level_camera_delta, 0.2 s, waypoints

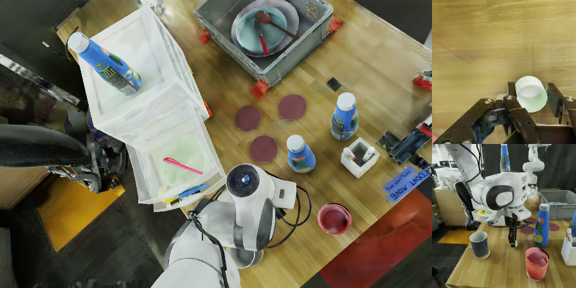R -155 957 126, 0 100 0, -55 0 84, 35. Camera 979, -32 90 30, 94 33 0

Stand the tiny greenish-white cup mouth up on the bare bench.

R498502498499500501465
